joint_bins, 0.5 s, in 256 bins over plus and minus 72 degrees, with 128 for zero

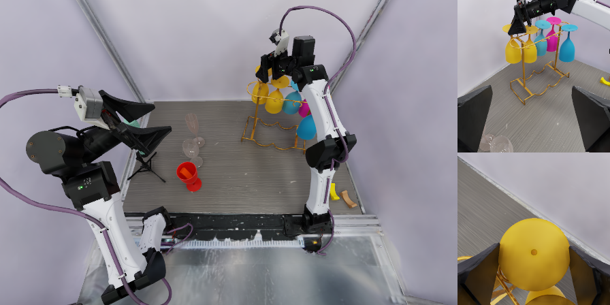R joints 11 123 140 -37 -24 -11, 563 -128 364, 76 57 -31, 61 -79 4, 75. L joints 23 46 76 -2 74 -27, 188 201 510, 61 -79 12, -79 -61 0, 86. Camera -112 13 855, 49 2 -87, 0 -100 -3

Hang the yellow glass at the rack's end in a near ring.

128 128 127 129 127 128 99 128 128 128 128 128 128 255
